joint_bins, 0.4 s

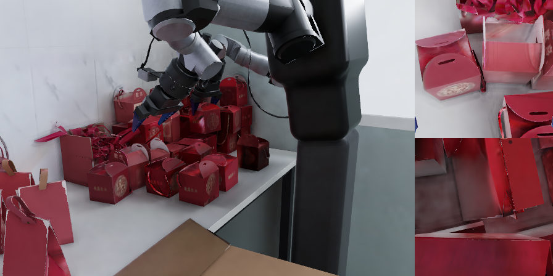R joints -50 -33 17 -89 -30 98 -49, 510 -250 180, 40 -11 -91, -24 -97 1, 87. L joints -69 88 -81 -143 26 62 -3, 397 226 232, 70 -6 -71, -9 -100 0, 102. Camera -323 1074 483, 50 -83 -25, -85 -52 0

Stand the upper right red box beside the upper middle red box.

125 127 128 124 126 134 131 199 128 128 128 128 128 128 128 254
